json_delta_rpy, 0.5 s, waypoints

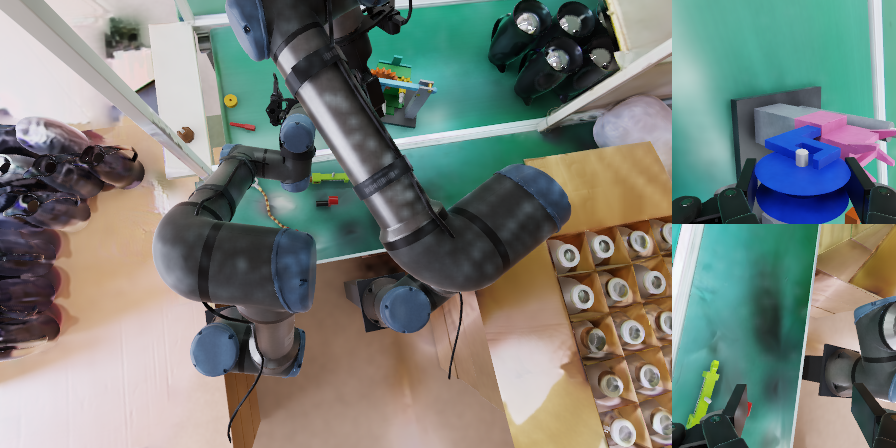R 459 -205 378, -48 -37 -80, -82 -15 55, 71. L 646 -106 120, 67 -21 -71, 67 -22 71, 60. Camera 140 -14 994, 13 -11 -99, -18 -98 8

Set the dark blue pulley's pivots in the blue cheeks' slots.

{"right": {"rotation": {"roll": 0.0, "pitch": -0.1, "yaw": 0.0}}, "left": {"position": {"x": 11.4, "y": -3.0, "z": -4.6}, "rotation": {"roll": 0.1, "pitch": 0.1, "yaw": 0.0}, "grip": 0.22}}
